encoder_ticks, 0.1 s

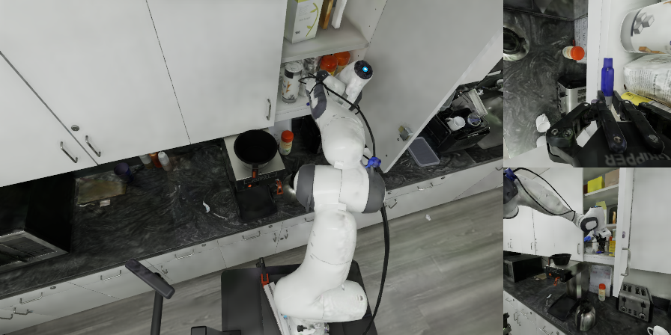R joints -7 29 -11 -81 28 135 44, 795 -174 574, 51 12 -85, 83 20 53, 19. Camera -89 198 1412, 55 -4 -84, -7 -100 0
1963,2374,1928,1125,2370,3584,2554,19

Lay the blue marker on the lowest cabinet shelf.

1967,2460,1926,1247,2361,3554,2591,0
